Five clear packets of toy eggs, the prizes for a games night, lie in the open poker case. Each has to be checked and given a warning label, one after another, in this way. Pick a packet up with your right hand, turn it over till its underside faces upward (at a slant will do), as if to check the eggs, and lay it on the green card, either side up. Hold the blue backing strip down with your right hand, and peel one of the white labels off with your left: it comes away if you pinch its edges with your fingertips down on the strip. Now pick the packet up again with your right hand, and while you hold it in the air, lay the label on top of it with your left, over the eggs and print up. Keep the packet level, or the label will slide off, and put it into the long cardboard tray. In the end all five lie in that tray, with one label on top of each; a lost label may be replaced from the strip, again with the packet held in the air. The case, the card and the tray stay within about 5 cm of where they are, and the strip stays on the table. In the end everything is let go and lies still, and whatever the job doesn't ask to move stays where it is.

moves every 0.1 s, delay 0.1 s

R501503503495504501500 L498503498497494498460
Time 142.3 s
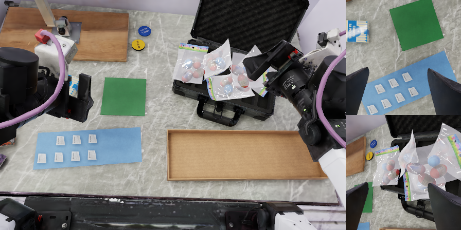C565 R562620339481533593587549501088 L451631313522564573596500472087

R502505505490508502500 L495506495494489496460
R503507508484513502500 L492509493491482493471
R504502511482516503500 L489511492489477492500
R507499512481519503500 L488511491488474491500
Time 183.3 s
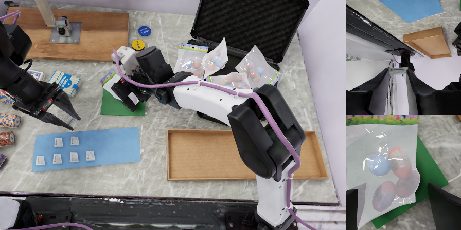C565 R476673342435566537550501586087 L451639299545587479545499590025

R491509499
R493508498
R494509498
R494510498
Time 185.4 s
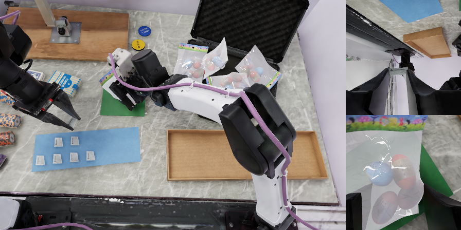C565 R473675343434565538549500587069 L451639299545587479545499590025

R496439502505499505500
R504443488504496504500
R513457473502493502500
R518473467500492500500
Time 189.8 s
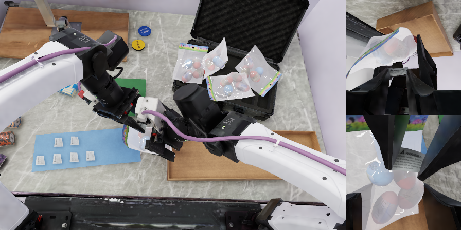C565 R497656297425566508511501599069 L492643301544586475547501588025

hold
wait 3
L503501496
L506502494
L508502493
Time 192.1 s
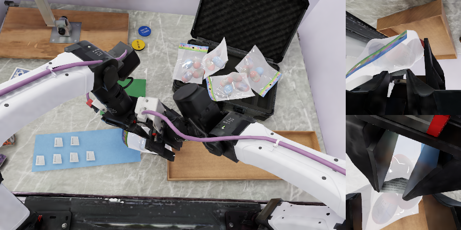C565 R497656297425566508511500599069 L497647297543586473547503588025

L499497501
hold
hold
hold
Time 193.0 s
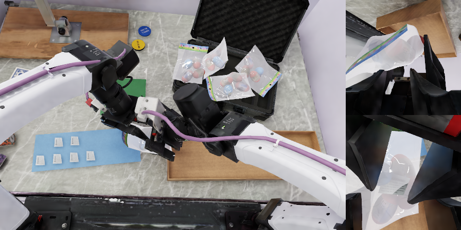C565 R497656297425565508511500599069 L497646297544586474547502588036

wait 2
L495496503
L490491506
L482482510
L474473514
L467467516
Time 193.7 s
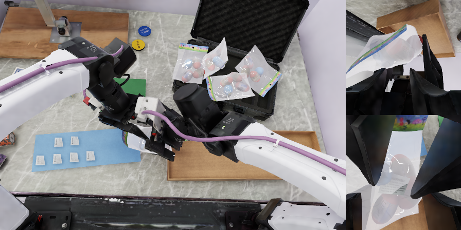C565 R497656297425565508511500599069 L495644299544586475546502589036

L464467512
R508500500500503500500 L465477504498502502510
R516501500500506500500 L467486498497501504510
R531502500500511500500 L471498493497500505508
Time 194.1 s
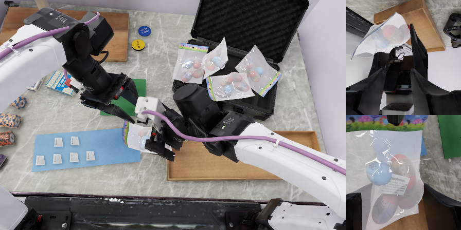C565 R497656297425566509512500599069 L486635305546586479544499590042

R543500500500516500500 L474501491498499506500
R540496503501516501500 L479501492500499505500
R541495503501517501500 L479503490499498505500
R543500501499517500500 L479505490499498505500
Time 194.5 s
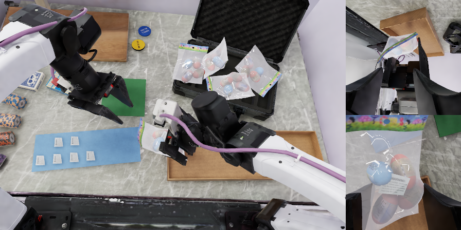C565 R507656296426565518523499597069 L480635305542588480542501591046

R549505499498518499500 L479508491498497505500
R552506498497519498500 L479508491499497505500
R553507497497519498500 L479508492500496505500
R552509495496519497500 L480508494500496505500
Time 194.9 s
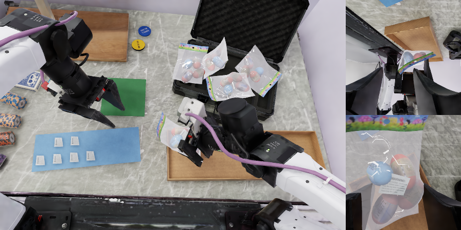C565 R520654298429563532539497592069 L475637303539590480539503592046

R553511494495519497500 L480508496501496505500
R553512492494519497500 L481508497501496505500
R552513492494518497500 L481509497501496505500
R552514490494518497500 L480509497501495505500
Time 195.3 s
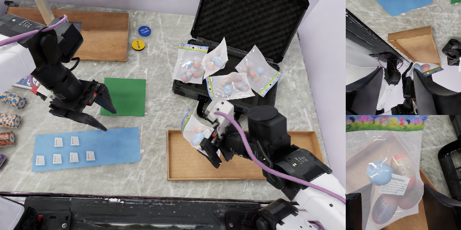C565 R535654299437563546557497582069 L470638301536592482536504593046

R551515489494517498500 L480509497501495504500
R548515488494515498500 L481509497501495504500
R547515487494514498500 L481509497501495505500
R544514486494512499500 L481509497501495505500
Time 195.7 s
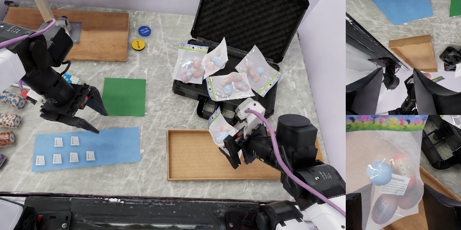C565 R551654300450563559575496567069 L465640300533593485531504595046

R541514485494511500500 L481509497500495505500
R540514485494511500500 L481509497500494505500
R538513485494510501500 L481510497500494505500
R536512486495509502500 L481510496500495505500
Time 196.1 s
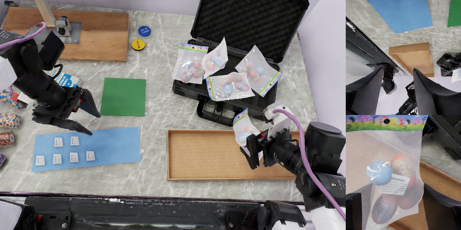C565 R568655300464564568587495550069 L460642300530595488527504596046

R535511487496509502500 L480509496500495505500
R533509489497508503500 L480509497500494505500
R531506491498508503500 L481510496500495505500
R533503494500508503500 L481510496500495506500
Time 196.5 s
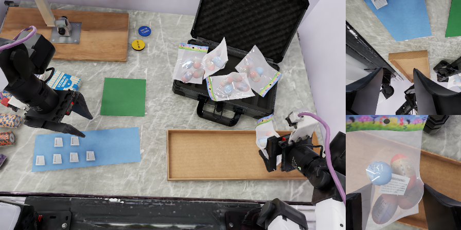C565 R583658298478567571594496533069 L455644299527596490522504597046

R534500496501509502500 L481510496500495506500
R535496499502509501500 L481510496501495505500
R537493502503510500500 L480510496500494505500
R540491504505511499500 L479511496500494506500
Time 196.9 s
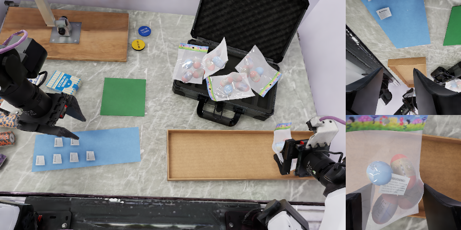C565 R595662295488570571599499517069 L451646298524597492518504598046

R540491506506511498500 L481510497500495506500
R539493506506510498500 L478512496500495506500
R537495507505509498500 L476512495500494506500
R530500507505507497500 L473513494501493507500
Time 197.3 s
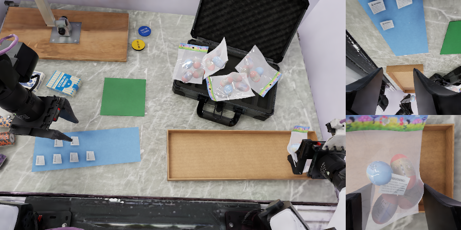C565 R607663294498570571600501502069 L446648297520598494513503599046

R523506507505505497500 L473513493501493508500
R513510506505502498500 L475513494501494507500
R506516503504502500500 L477512495500495507500
R499520500502501502500 L480511496500496506500
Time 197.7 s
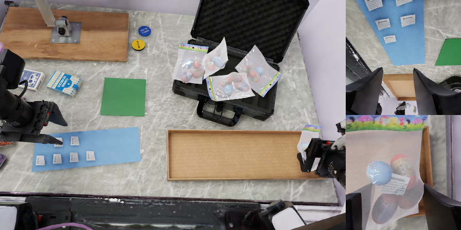C565 R615665296504568573600496498069 L439651295515599497505502600046

R497514500 L485509497499498505500
R498510500 L487508496500499504500
R497509500 L488507496500499504500
R496512499502500502500 L487508495499499504500
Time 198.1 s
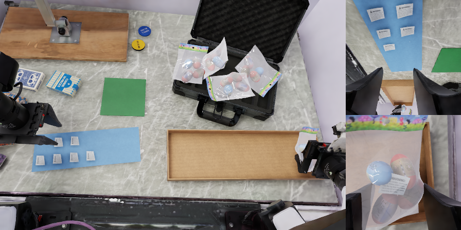C565 R616669296505568573600496497069 L435653295512599499501501600046

R494514498501500503500 L487507496499499504500
R494513498501500503500 L487508496499499504500
R495511499501500503500 L488508495499499503500
R495508499502500503500 L491507495
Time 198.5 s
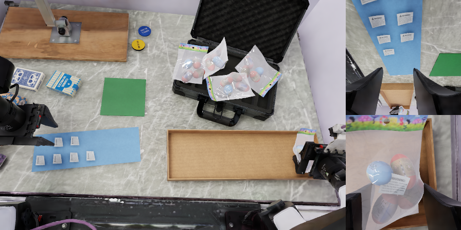C565 R616672296505568573600496497069 L433654295509600499498501600046

R495506499501500503500 L493505496
R495504498501500503500 L495504497
R494503498501500503500 L496504497
R494504498501500504500 L496504496
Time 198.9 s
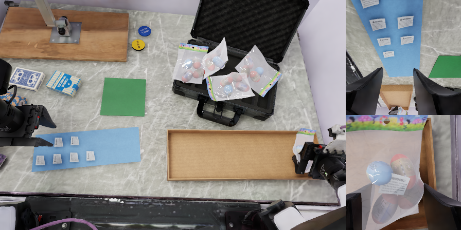C565 R616673296505568574600495497069 L432654295509600500497500600046

R494504498501500504500 L496504497
R494503498501500503500 L497503497
R494502499501499503500 L498501499
R495500501
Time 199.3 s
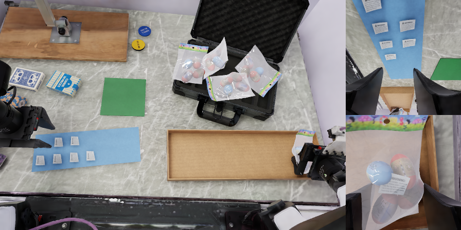C565 R615674296505568573600497497069 L431655294508600499498501600046

R497499501
R498499500
hold
hold
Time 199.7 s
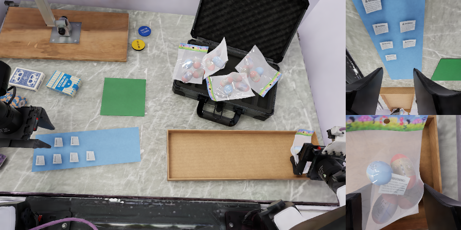C565 R615674296503567574600498497069 L431655294507600499499501600046

hold
R499500499500500500514
R500500499500500500511
R499500499500500500508
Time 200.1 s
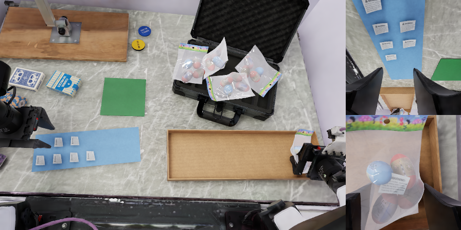C565 R615674296503567575600498497075 L431655294507600499499501600046

hold
hold
hold
R499494499
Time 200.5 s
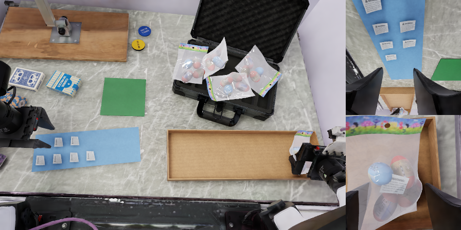C565 R615673296503566575600498497079 L431655294507600499499501600046

R499487499
R500475500
R503463502
R504455506
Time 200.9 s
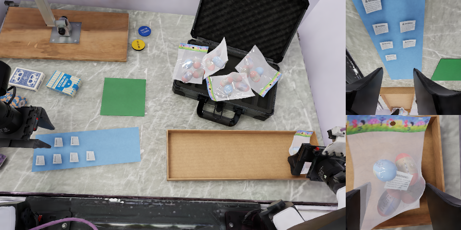C565 R613671295502567574600499497079 L431655294507600499499501600046

R502455507500498499500
R492465517499491502508
R484473527498484503508
R485483526499485503506
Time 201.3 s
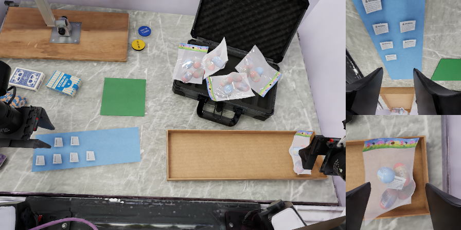C565 R614658298501566575600497501083 L431655294507600499499501600046

R485486529500484503500
R486485533501483501500
R488485532501483500500
R487482536503481499500
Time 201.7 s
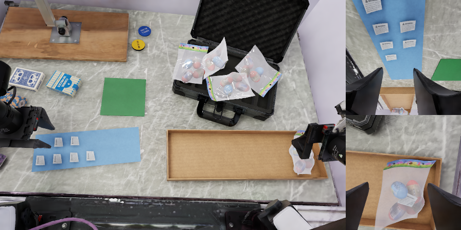C565 R608656307485567573598502518086 L431655294507600499499501600046

R487482537503480500500
R489484533503483499500
R486483536503481500500
R484483536503480500500
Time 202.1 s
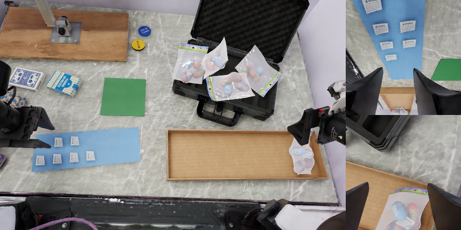C565 R604653316472566570594503535086 L431655294507600499499501600046

R487484533503482500500
R485484535504480500500
R483485535503479500500
R484486531503481500500
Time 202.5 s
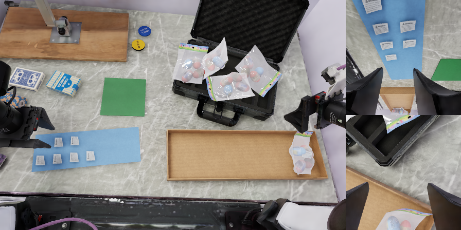C565 R600649325459564565586504551086 L431655294507600499499501600046

R482485534503479501500
R480486533502478502500
R483487529502481501500
R480487531502479502500
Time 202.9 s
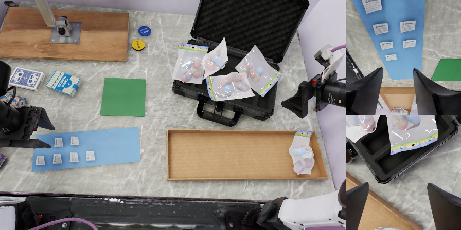C565 R596646336447563557575503566086 L431655294507600499499501600046

R478487529502479502500
R481487527502481502500
R480489525502481502500
R480491519500483503500
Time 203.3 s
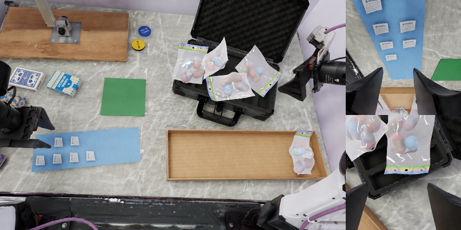C565 R592643346438562548562502579086 L431655294507600499499501600046

R482490520500484503500
R483492516500485503500
R484494510499487503500
R486494507499489503500
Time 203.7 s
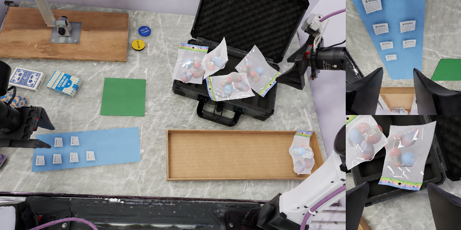C565 R589640353431561540551501586086 L431655294507600499499501600046

R487495506499491502500
R487495506499491502500
R487496506499492502500
R488496507500492503500
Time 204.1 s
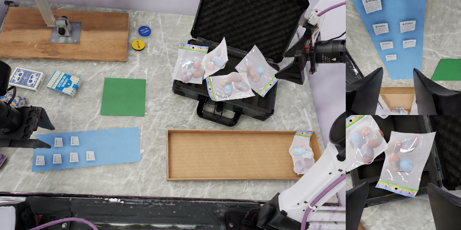C565 R587639356428561535544501590086 L431655294507600499499501600046

R488497506499493503500
R490498504499494503500
R491498502499495502500
R491499499499496502500
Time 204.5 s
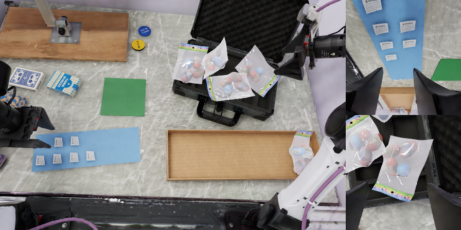C565 R586638358426560531540501592086 L431655294507600499499501600046

R492498499499497502500
R492499500
R493499501
R494499501
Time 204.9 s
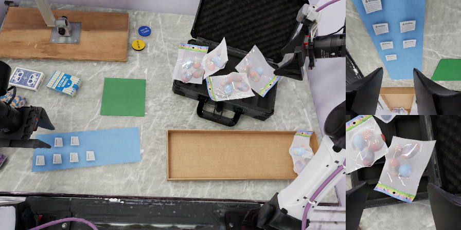C565 R585638357426560530539502592086 L431655294507600499499501600046

R496500501
hold
hold
hold
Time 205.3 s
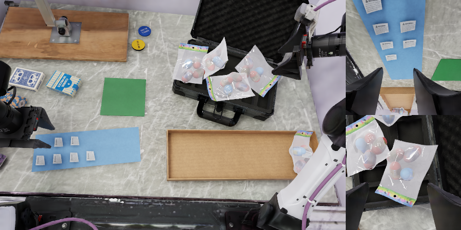C565 R584638358424559528537503593086 L431655294507600499499502600046

hold
R498507503
R496513505
R492524508
R489534509
R488537510
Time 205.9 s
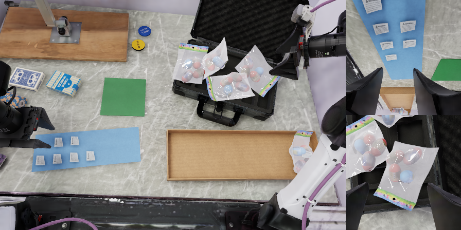C565 R582641358424559527536503593086 L431655294507600499499502600046

R489533511
R490530512
R490529511
R490528510
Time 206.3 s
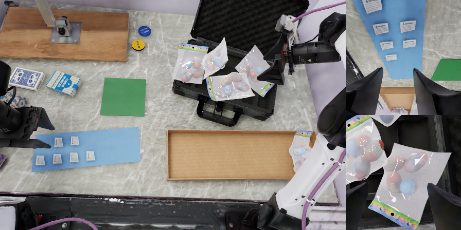C565 R577651360423559526535505594086 L431655294507600499499502600046

R489528509
R491525509
R492522509
R497514508502502498500
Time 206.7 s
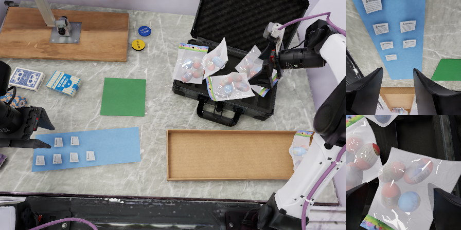C565 R573659361423558526535505594086 L431655294507600499499502600046

R500510505
R502507503
R503508501
R503508500
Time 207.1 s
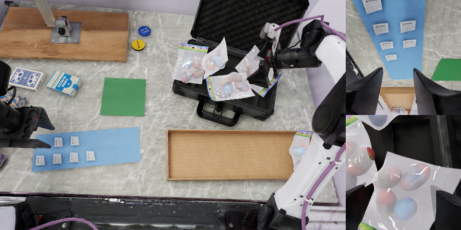C565 R572660363423558527535503594086 L431655294507600499499502600046

R503508500498502499500
R503507499498502499494
R502506499498502499494
R502505499499501499488
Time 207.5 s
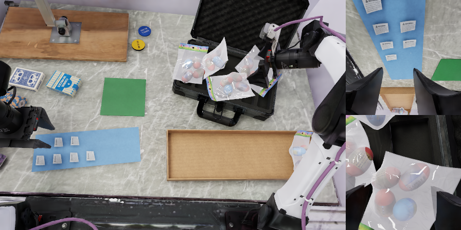C565 R572661363423558527536503593083 L431655294507600499499502600046

R502503499499501499488
R503501500500500499488
R502500500500500499488
R502500499500500499488
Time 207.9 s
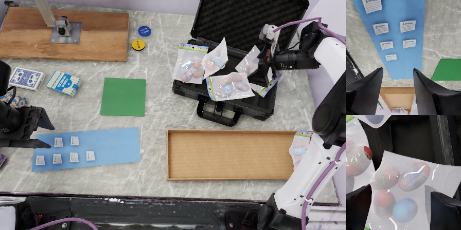C565 R572662363423558528536504593071 L431655294507600499499501600046

R502500499500500499488
R502500499500500499488
R502500499500500499494
R501500499500500499494
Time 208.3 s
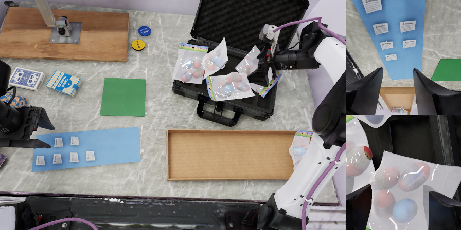C565 R572662363423558528536504593068 L431655294507600499499501600046

R501495499500500499494
R501489499500500499504
R501478499
R501467500
R501456501
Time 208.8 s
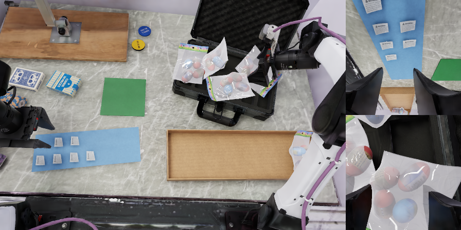C565 R572661363424559527537505593068 L431655294507600499499501600046

R499448501
R498445500
R497444498
R496455497
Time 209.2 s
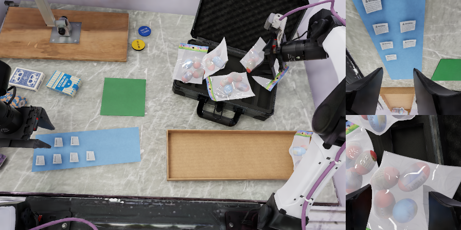C565 R573652364425561527537504593068 L431655294507600499499501600046

R496467496
R496480495
R496483497
R497482500503500502500
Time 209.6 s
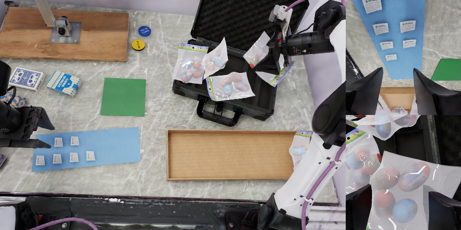C565 R573646363425561526537506593068 L431655294507600499499501600046

R497482501503500502500
R497483501504500502500
R497484502504499502500
R497488500503499502500
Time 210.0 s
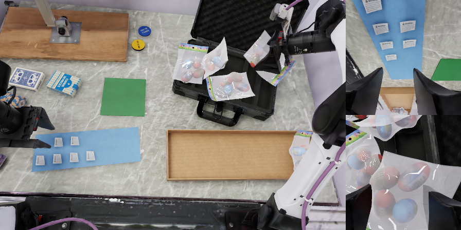C565 R573645363425561526537505593068 L431655294507600499499501600046

R497489500503499502500
R497492500
R497495500
R498498500
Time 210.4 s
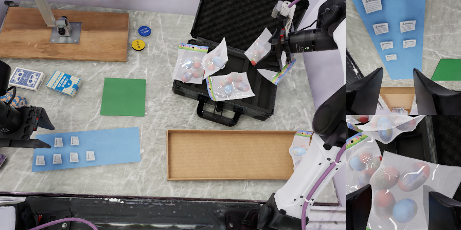C565 R573642363424560527537504593068 L431655294507600499499501600046

hold
hold
hold
hold
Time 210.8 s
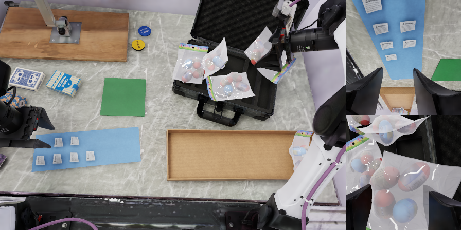C565 R572642363424559527536504593068 L431655294507600499499501600046

R500502500
hold
R501502500
R501502500
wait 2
R498496495504501500500
R496490489509502500500
R492481482517504500500
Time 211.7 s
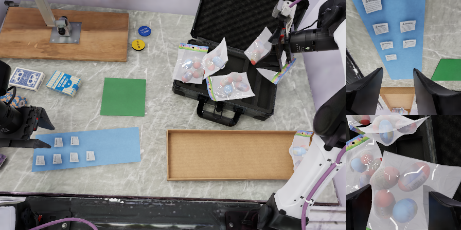C565 R572642362424559527536503593068 L431655294507600499499501600046

R491469483526505499500
R490463487531506500500
R492462492533506500500
R492465495533506500500
